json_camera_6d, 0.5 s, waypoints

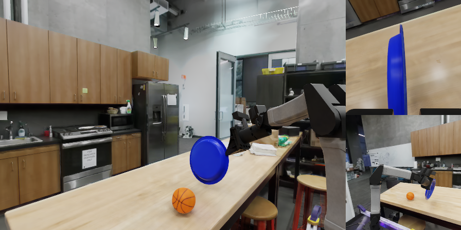R 239 168 790, -63 42 66, 77 18 62, 2. Camera 406, 2 -100 -7
{"arm": {"position": [0.239, 0.168, 0.790], "rotation": [-0.139, -0.890, 0.434, 0.766, 0.181, 0.617], "gripper": 0.002}}

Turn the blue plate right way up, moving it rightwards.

{"arm": {"position": [0.247, 0.158, 0.785], "rotation": [-0.750, -0.580, -0.318, 0.257, -0.698, 0.668], "gripper": 0.000}}
